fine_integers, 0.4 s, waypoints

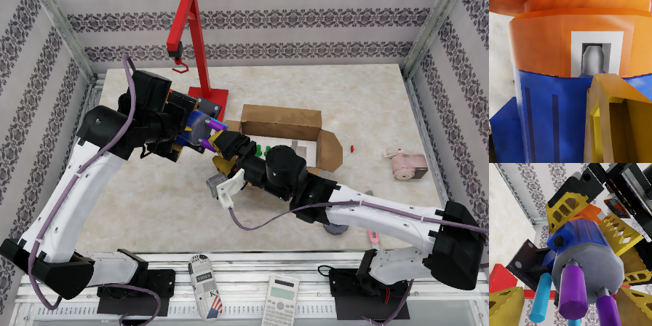R 226 78 314, 55 83 -10, 13 3 99, 63. L 285 148 319, 56 -31 -77, 68 -37 64, 86. Camera -169 3 956, 49 2 -87, 0 -100 -2
22620,7767,31351,6907,19947,18585,6305,28470,14774,31947,21552,12854,4564,8595

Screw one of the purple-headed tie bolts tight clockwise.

22806,7615,31526,7028,19976,18555,6192,28458,14781,31935,21554,12855,4562,4572
